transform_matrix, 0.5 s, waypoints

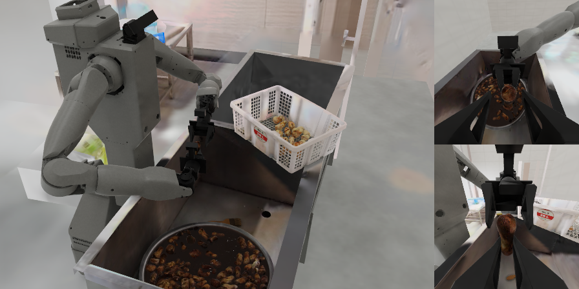R 423 -163 152, -18 98 1, 98 18 1, 18. L 424 -151 188, 17 -92 -34, -98 -18 -1, 57. Camera 968 -1457 1149, -28 78 -56, 94 34 0
right matrix: -0.006 0.983 -0.185 0.423 -0.008 0.184 0.983 -0.163 1.000 0.007 0.006 0.152; gripper: 0.018
left matrix: 0.055 -0.984 0.169 0.424 -0.337 -0.177 -0.925 -0.151 0.940 -0.006 -0.341 0.188; gripper: 0.057

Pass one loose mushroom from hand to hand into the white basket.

right matrix: -0.005 0.983 -0.185 0.423 -0.008 0.185 0.983 -0.163 1.000 0.007 0.006 0.152; gripper: 0.015
left matrix: 0.055 -0.984 0.169 0.428 -0.327 -0.178 -0.928 -0.161 0.943 -0.005 -0.332 0.188; gripper: 0.046
